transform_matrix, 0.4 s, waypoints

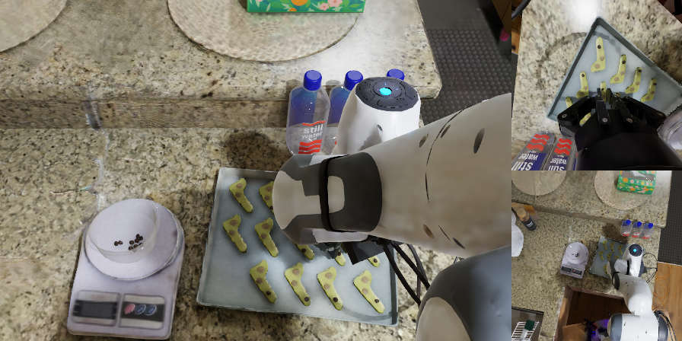R 441 -122 29, 0 0 -100, -4 100 0, 18. Camera 90 180 812, 55 -24 -80, -37 -93 2
matrix: -0.999 -0.044 -0.001 0.441 -0.044 0.999 -0.001 -0.122 0.001 -0.001 -1.000 0.029; gripper: 0.018

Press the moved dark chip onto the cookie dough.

matrix: -0.999 -0.044 -0.003 0.437 -0.044 0.999 -0.001 -0.124 0.003 0.000 -1.000 0.025; gripper: 0.000
